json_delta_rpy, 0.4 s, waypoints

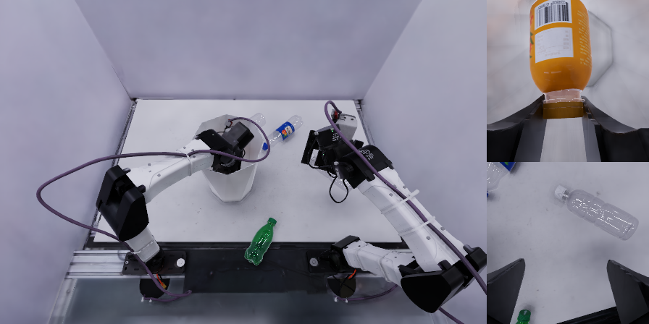R 269 -246 236, 69 -22 -69, -29 -96 1, 93. L 281 65 141, 43 -1 -90, -14 -99 -5, 38. Camera -111 9 854, 51 0 -86, 0 -100 0

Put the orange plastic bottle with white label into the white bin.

{"right": {"position": {"x": 0.1, "y": 0.0, "z": 0.2}, "rotation": {"roll": 0.0, "pitch": -0.1, "yaw": 0.0}}, "left": {"position": {"x": -3.3, "y": 4.3, "z": -27.5}, "rotation": {"roll": 2.2, "pitch": 1.1, "yaw": 1.7}, "grip": 0.00}}
